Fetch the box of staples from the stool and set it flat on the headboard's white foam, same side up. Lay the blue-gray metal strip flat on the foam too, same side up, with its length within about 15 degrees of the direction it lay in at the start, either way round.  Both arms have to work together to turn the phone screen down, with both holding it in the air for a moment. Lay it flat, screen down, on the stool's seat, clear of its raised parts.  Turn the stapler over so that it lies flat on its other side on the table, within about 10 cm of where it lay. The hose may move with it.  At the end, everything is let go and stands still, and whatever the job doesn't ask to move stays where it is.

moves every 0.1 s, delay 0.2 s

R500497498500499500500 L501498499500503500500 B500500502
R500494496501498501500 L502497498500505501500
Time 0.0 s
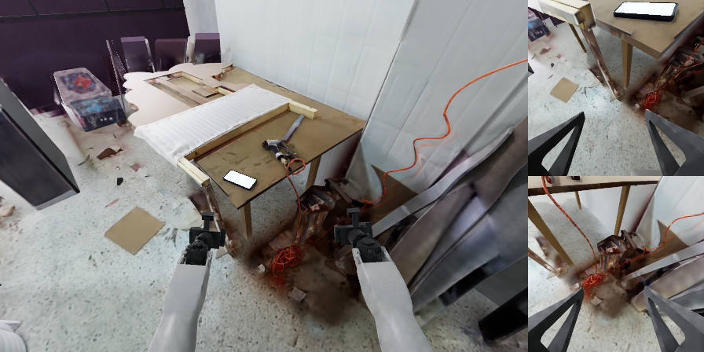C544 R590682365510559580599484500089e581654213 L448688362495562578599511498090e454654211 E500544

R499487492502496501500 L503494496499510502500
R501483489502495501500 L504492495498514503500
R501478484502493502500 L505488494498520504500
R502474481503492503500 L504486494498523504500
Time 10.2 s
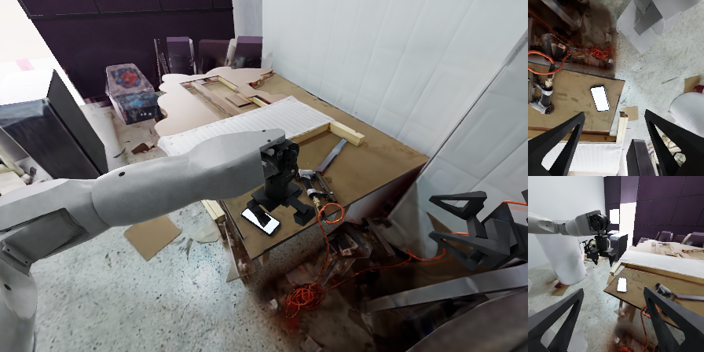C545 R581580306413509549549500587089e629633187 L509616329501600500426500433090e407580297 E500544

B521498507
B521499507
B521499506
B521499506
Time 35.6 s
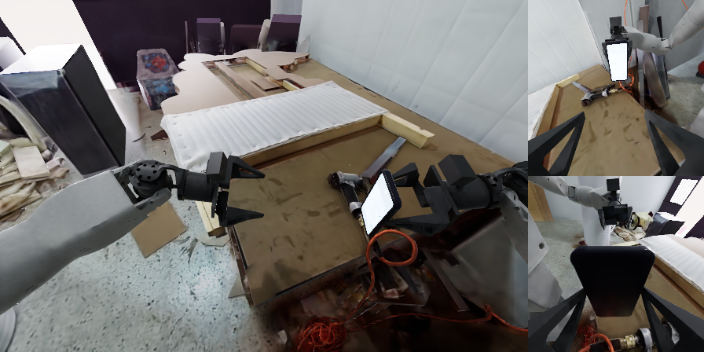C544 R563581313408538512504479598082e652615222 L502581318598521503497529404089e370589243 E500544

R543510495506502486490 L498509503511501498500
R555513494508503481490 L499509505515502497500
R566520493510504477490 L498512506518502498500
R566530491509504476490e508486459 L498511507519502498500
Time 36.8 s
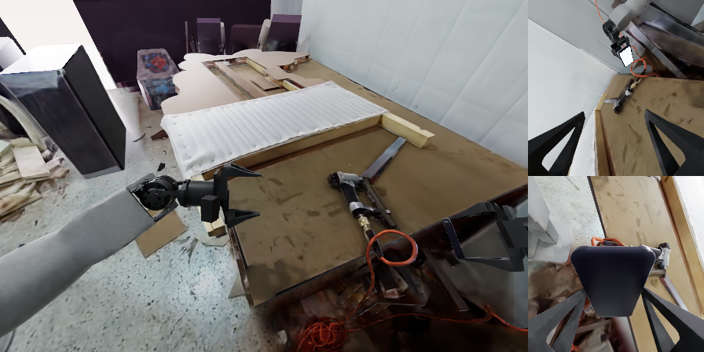C544 R611606306446579531491459591082e659603190 L500588324600508505495586449089e373598241 E500544

R537586487497502483490e484512475 L498510506518502497500
R522574494496502489490 L499511505518502497500
R515563503497501490490 L500511504516503497500
R517563506497501488490 L500511504515503497500
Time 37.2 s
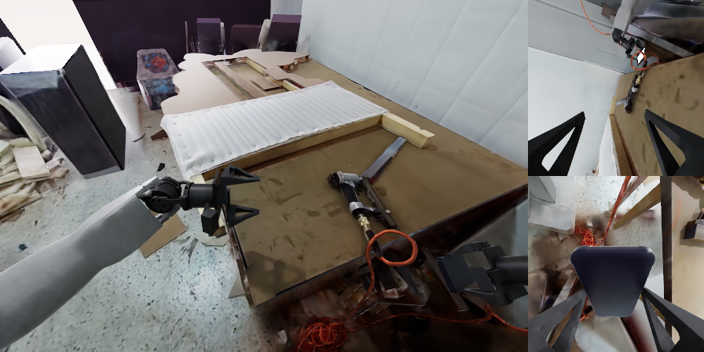C544 R628641300470591530485464592082e653606178 L499591326600504503497597475089e377605240 E500544

R516565506496501488490e499510512 L500509504512502497500
R517565507496503489490e497513515 L501507502509501498500
R517563509497504490490 L501507501505500499500e501502500
R518563510497504489490 L500505500503500499500e495494502
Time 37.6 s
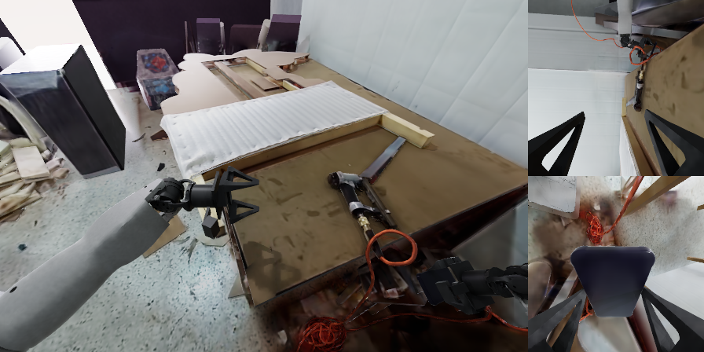C544 R632667301483596525480472594082e653608180 L499594327600500500500600496089e382612240 E500544

R519562510497503488490 L498505501
R519561512497503488490 L496501503
R518560513497503489490 L498500502
R517558515498504490490 Le491487505
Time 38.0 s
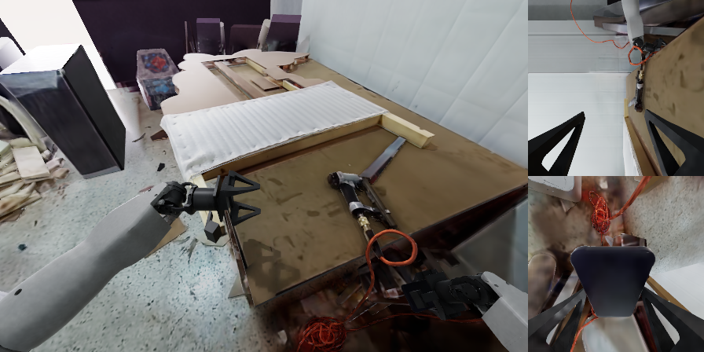C544 R637694302497598518480482596082e651614187 L499596327600500500500600500089e382612239 E500544

R511534513500503493490 Le489485506
R507527516499502494490e491515522 L497502502
R506516515500500495490e496509518 L498498503
R510524521500500493490 L502503499
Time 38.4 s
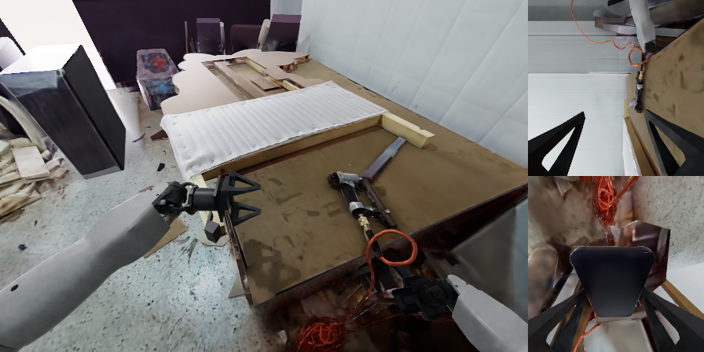C544 R641714304508599514481488598082e645622196 L499595327600500499500600500089e380609241 E500544

R509517516500501495490 L502504498e492487505
R503520521499500495490 L501503499e490484506
R499512519500499497490 L497500502
R501516525499498495490 L497496504
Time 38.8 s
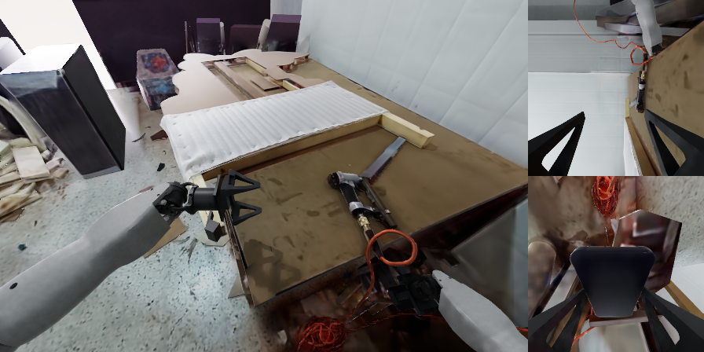C544 R643722310514598512480491598082e642626204 L500596326600498499502600499089e379607241 E500544

R501511520500499496490 L501502499
R500510530500498496490 L502506497e493489504
R498506524500497498490 L501504498e492486505
R498509530499496497490 L497500501
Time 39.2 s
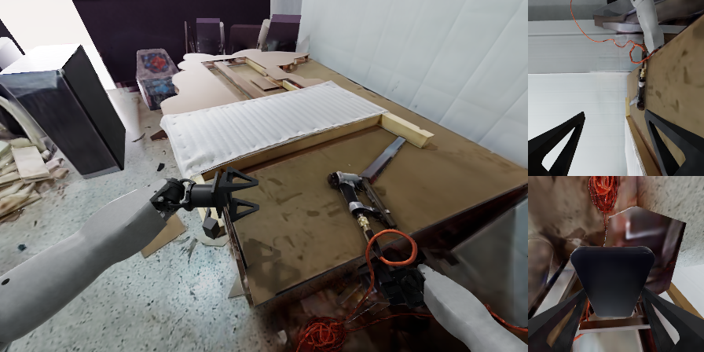C544 R642728316518598510480493598082e637631212 L499594327600499500501600500089e378604242 E500544

R497506524499497498490 L497495504
R498508531499497496490 L501502499
R493511537499495496490 L502506497e495490504
R497508529499496497490 L501505498e494488504
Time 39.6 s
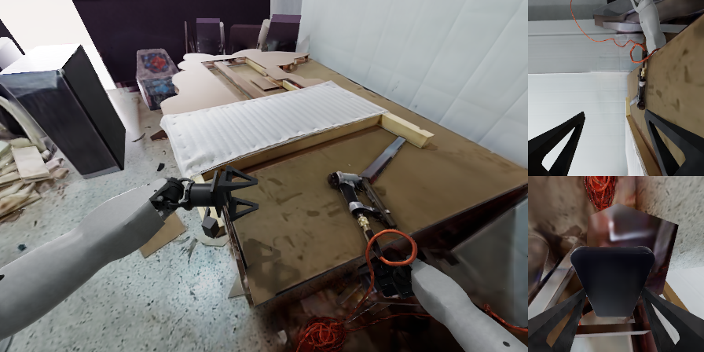C544 R640732326520598509476496597082e631634223 L498594328600499500501600501089e376600243 E500544

R494506526499497498490 L498500502
R496507526499497497490 L497494504
R502507522499498497490 L501502499
R498504518500498499490 L502506497
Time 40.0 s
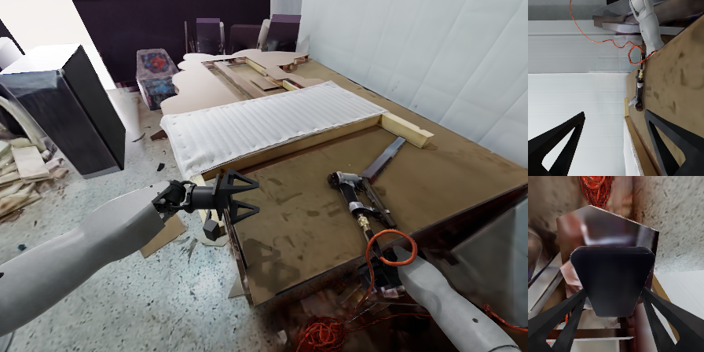C544 R638736335524597507473500596082e626636233 L498593328600499500501600502089e375598244 E500544

R497501511500497499490 L501505499e496492503
R501501504 L500502500e496492503
R503501501 L498499502
R504502500 L499498502
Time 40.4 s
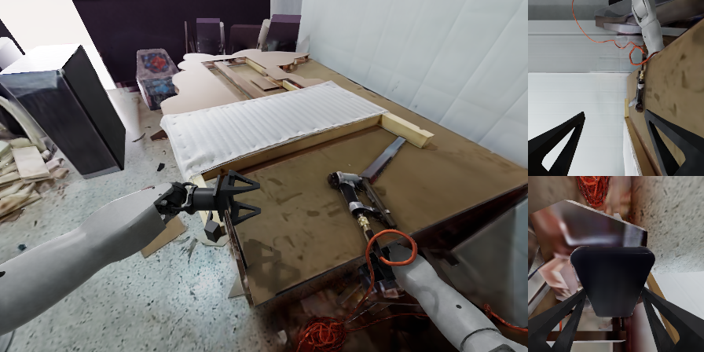C544 R636737340523597508472499596082e622637238 L499596327600499499501600499089e374597244 E500544

R503501501 L501503499
R502500501 L501504498
L500503499
hold
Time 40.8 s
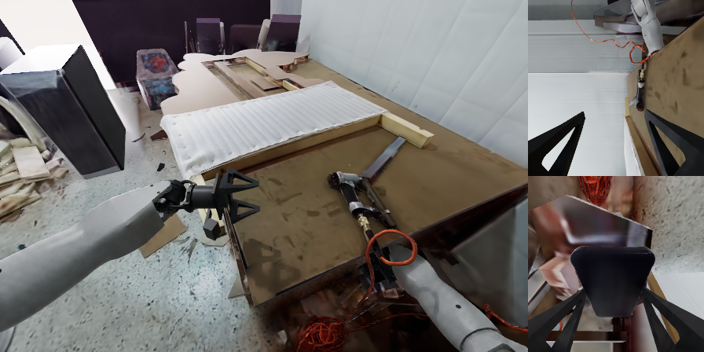C544 R637737339524597507471500596082e622637238 L499595327600499500501600500089e374596245 E500544

hold
L500502500
L500502500
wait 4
L500502500
hold
R501506500
R503511500
R502516500
R501518499
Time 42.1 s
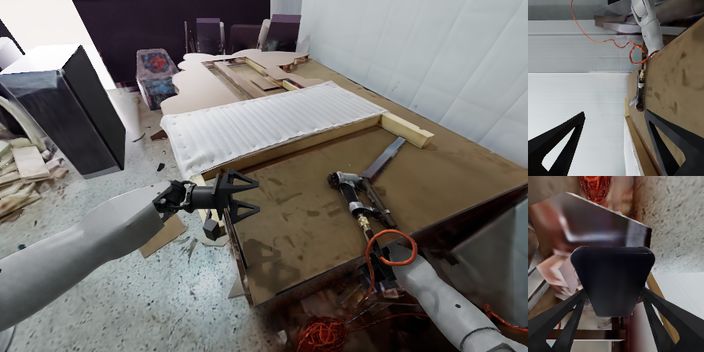C544 R638738340524597508470500595082e622637239 L499595327600499500501600500089e374596245 E500544

R499516499
R497514499
R497511500
R498507500
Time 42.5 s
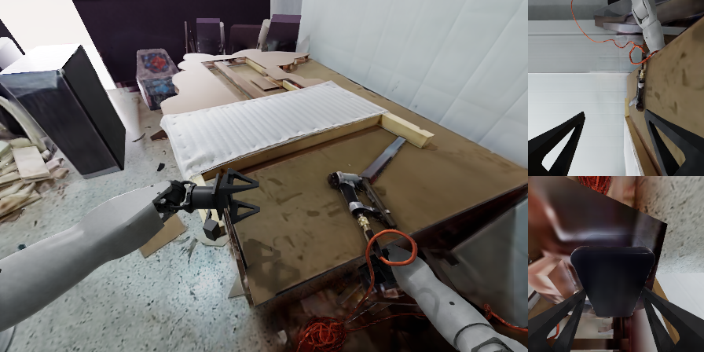C544 R640743339525597507471501596082e620637241 L499595327600499500501600500089e374596245 E500544

R498507500
R500509500
R499510501
R498509500
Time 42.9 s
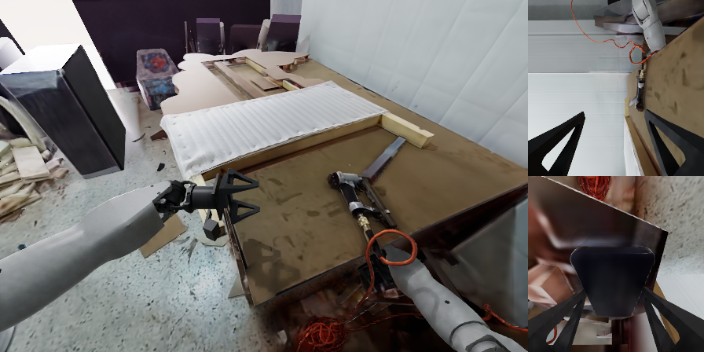C544 R639745340525597508470500595082e618637242 L499595327600499500501600500089e374596245 E500544

R497506499
R496505499
R497505498
R497505498
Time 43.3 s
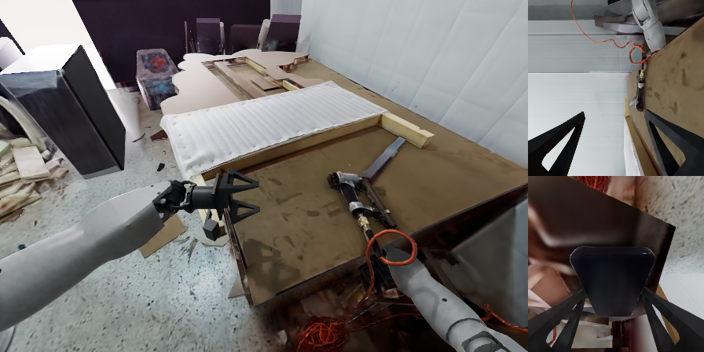C544 R640746340525597507471500596082e617637244 L499595327600499500501600500089e374596245 E500544

R497505499
R497504499
R496504499
R497504499
R499503498
R498503499
R499503499
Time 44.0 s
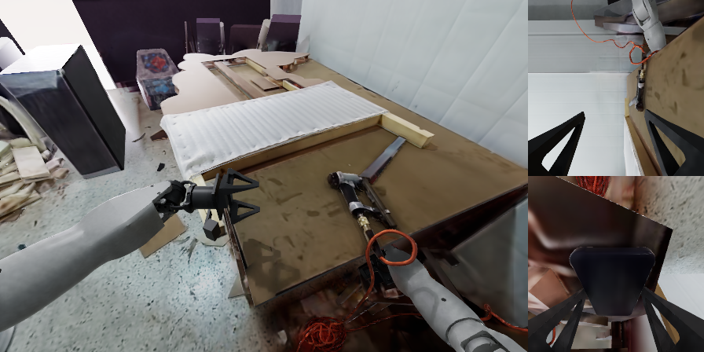C544 R640747341525597508471500596082e617638244 L499595327600499500501600500089e374596245 E500544

R499502499
R499503499
R499502500
hold
R499502499
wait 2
R500501501501501499514
R500501500501501499509
R500502500500501500507
R502501500
R505500501
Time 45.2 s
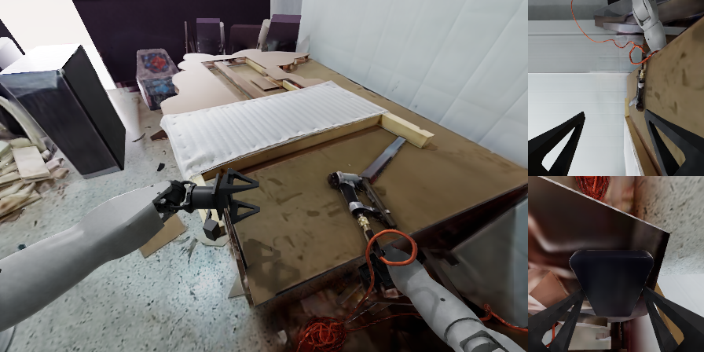C544 R639747341524597508470500596088e617638244 L499595327600499500501600500089e374596245 E500544

R505500500
R504500500
hold
R502496500
R501492500
R501484500
R501480499
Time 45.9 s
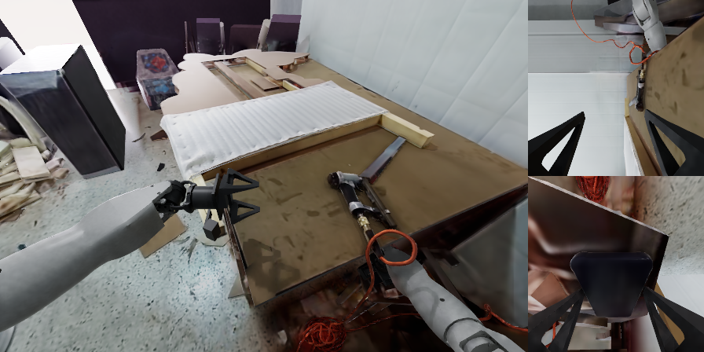C544 R638746341525597508471500596088e617638243 L499595327600499500501600500089e374596245 E500544

R503479496503504503500
R504480493504507506500
R506485486505512509500
R505491483506515512500
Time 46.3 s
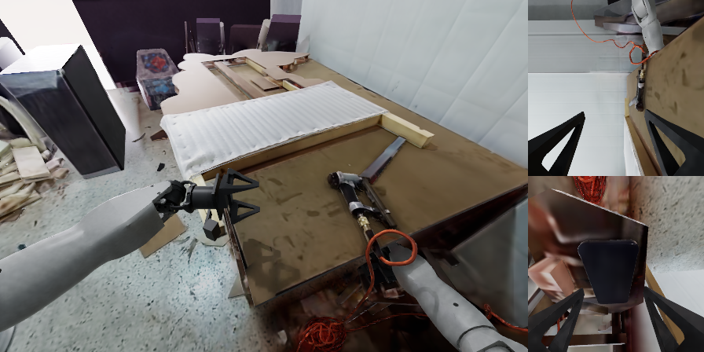C544 R638737341522597510474496597088e622637238 L499595327600499500501600500089e374596245 E500544

R504495480508517514500
R502498478508518515500
R502499476508518515500
R502499477508519516500
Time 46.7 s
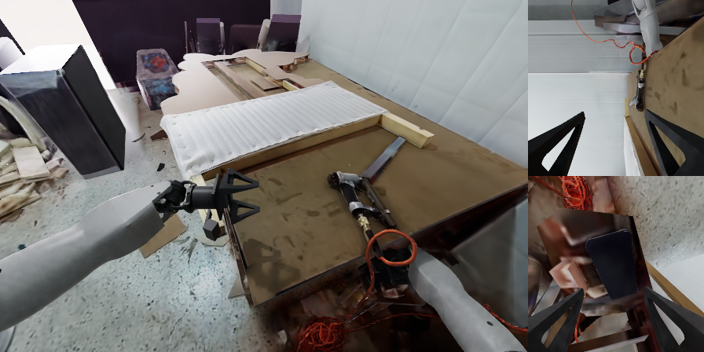C544 R641731335505598518502482598088e626637226 L499595327600499500501600500089e374596245 E500544

R500498479508519516500
R497499479508518516500
R496501480509518516500
R497503480509519516500
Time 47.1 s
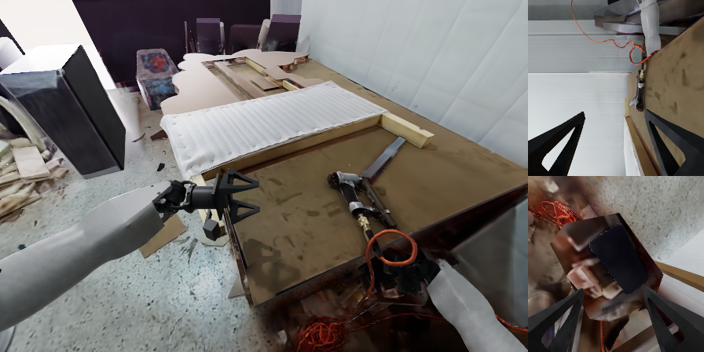C544 R644728330492595530530474592088e625639214 L499595327600499500501600500089e374596245 E500544

R497505482508519516500
R495506485508518517500e480510478
R495508488509519517500
R497507489509519516500
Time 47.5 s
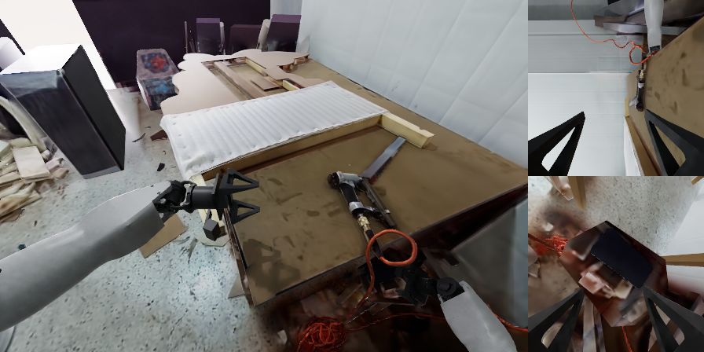C544 R645727324482587545559473576088e619642204 L499595327600499500501600500089e374596245 E500544

R497507489509519516500
R494509488509518517500
R495509488509518517500
R495508490510518516500
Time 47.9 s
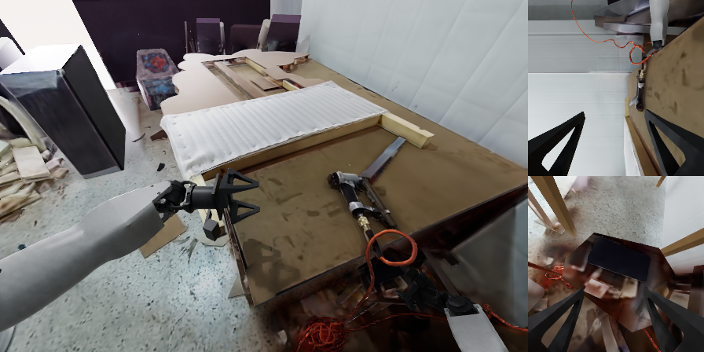C544 R646728320478574563585482550088e608646198 L499595327600499500501600500089e374596245 E500544

R496506493510516514500
R495505494509514513500
R495504496506510509500
R498502498505507505500
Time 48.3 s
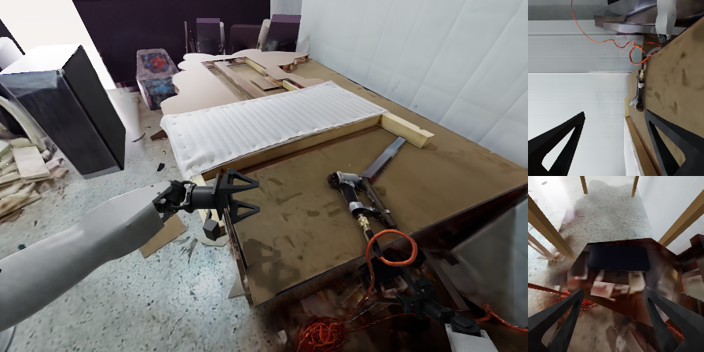C544 R647729317481563575596495529088e599649196 L499595327600499500501600500089e374596245 E500544

R498501500503503502500
hold
R500499502
R501499502
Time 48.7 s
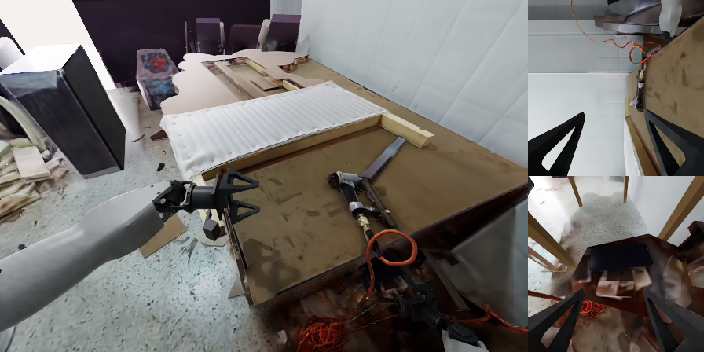C544 R645731315483559579598501520088e594651196 L499595327600499500501600500089e374596245 E500544

R500499502
hold
hold
hold
hold
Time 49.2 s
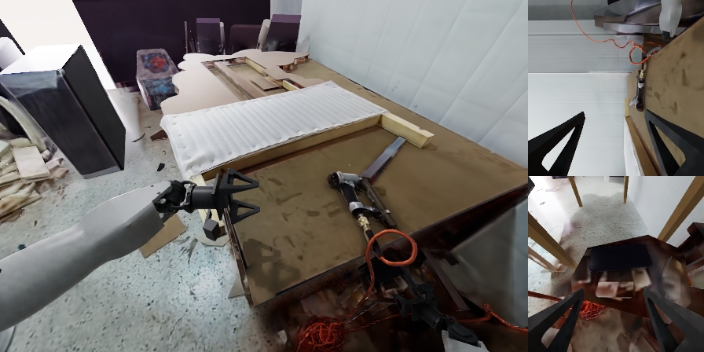C544 R645730315483559579598500521088e594651196 L499595327600499500501600500089e374596245 E500544

hold
R500508503
R501514507501500500500
R500521509
R500520511
R499518510
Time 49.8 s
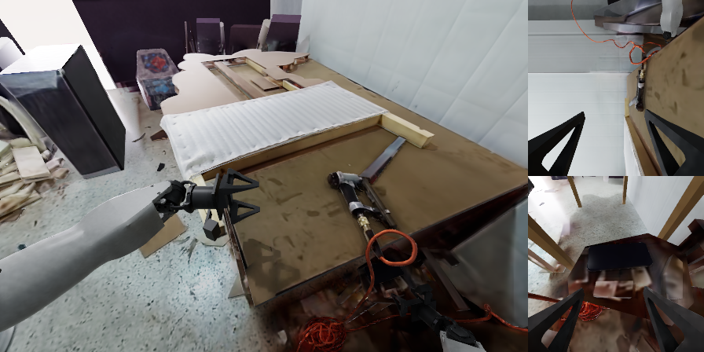C544 R646734316484558580598500520088e594651198 L499595327600499500501600500089e374596245 E500544

R500515508
R500513505500500500500
R500508503
R499508503
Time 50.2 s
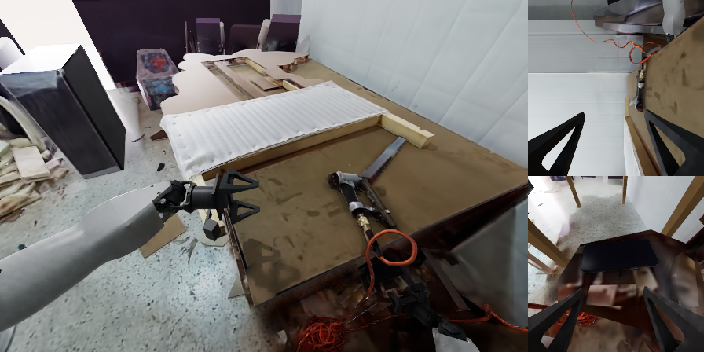C544 R646740319484557581598501519088e595651205 L499595327600499500501600500089e374596245 E500544

R499508503
R499510503
R499509503
R499509503
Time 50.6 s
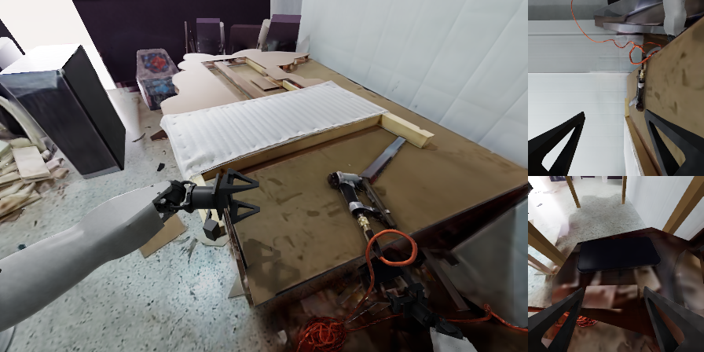C544 R646742320484557581598501519088e596651207 L499595327600499500501600500089e374596245 E500544

R499506502
R499504501
R499502500
R500503500
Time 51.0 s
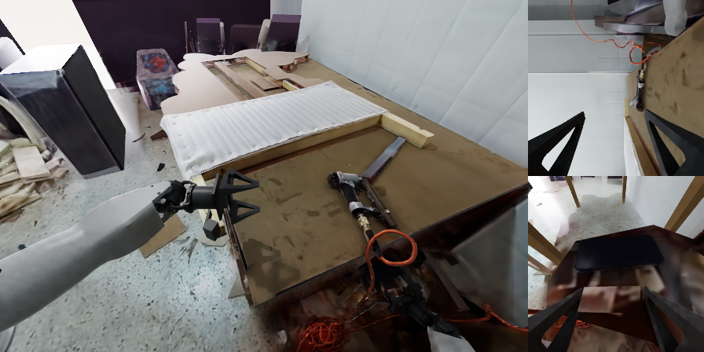C544 R646744321484557581598501519088e596651210 L499595327600499500501600500089e374596245 E500544

R500503500
R500502500
hold
hold
R500502500
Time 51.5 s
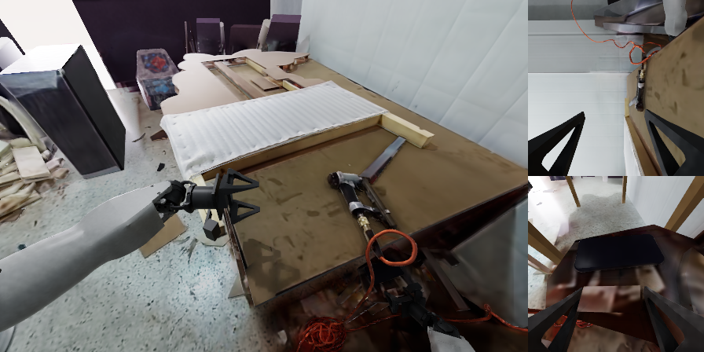C544 R646745321484557580598501519088e596651210 L499595327600499500501600500089e374596245 E500544

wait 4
R499502500500500500471
R499502500500500500471
R500502500501500500483
R500502500501500500485
R500501500500500500485
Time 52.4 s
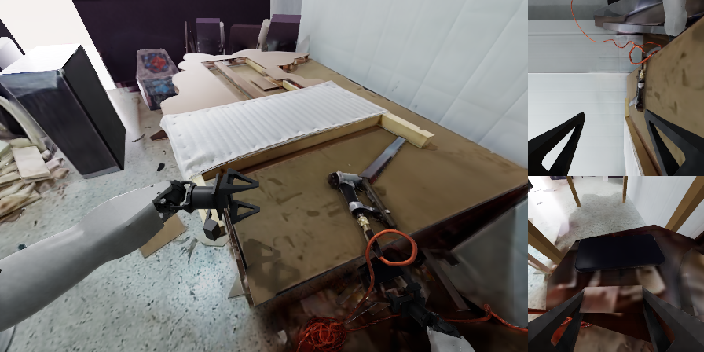C544 R646745321483557580598501520076e596651210 L499595327600499500501600500089e374596245 E500544

R500501500500500500485
hold
R500503499
R500500500
R500498500
R500492498
R500483500
R497468497504500501490
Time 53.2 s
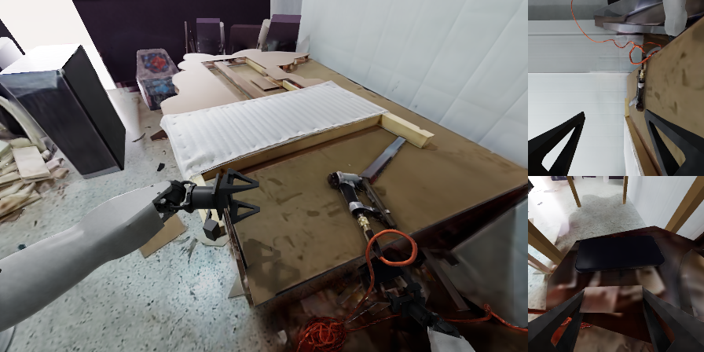C544 R646744321483557581598500520076e596651209 L499595327600499500501600500089e374596245 E500544

R495457493507500503490
R491448488512500505490
R488444484515499506490
R485440483518498506490
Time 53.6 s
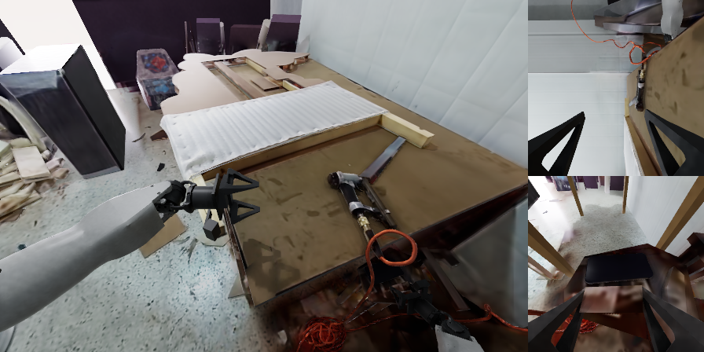C544 R645729321482550585598500521076e593651200 L499595327600499500501600500089e374596245 E500544

R483437483520498506490
R484434483521498506490
R484434483522499506490e482497471
R484433484522499506490
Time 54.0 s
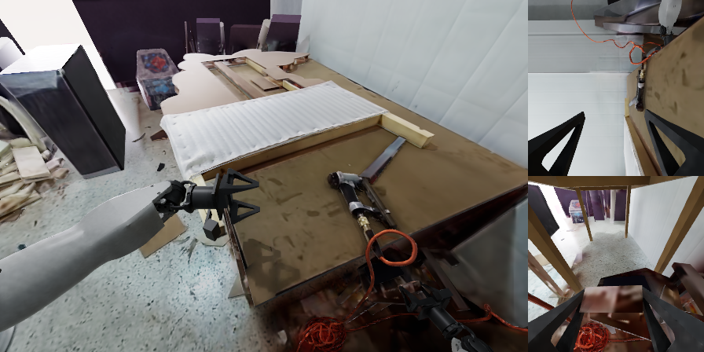C544 R639701314476523594597504524076e585650186 L499595327600499500501600500089e374596245 E500544

R485433483521498505490
R487434482521498505490
R486433483521499506490
R485433484521499506490
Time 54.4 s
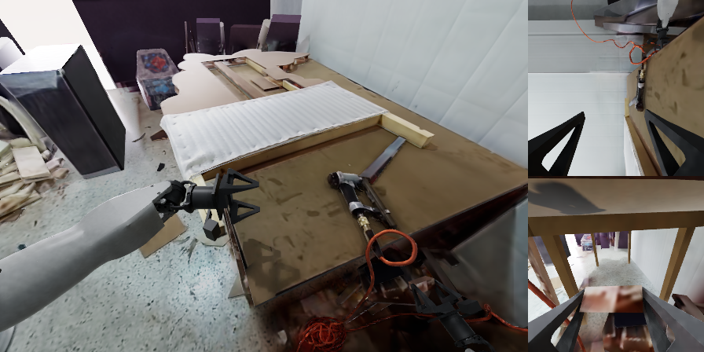C544 R634678308473496596596505527076e579649179 L499595327600499500501600500089e374596245 E500544

R485432483522499506490e491495482
R484436486517496503490e503493478
R482438488511493500490
R480440493503489496490
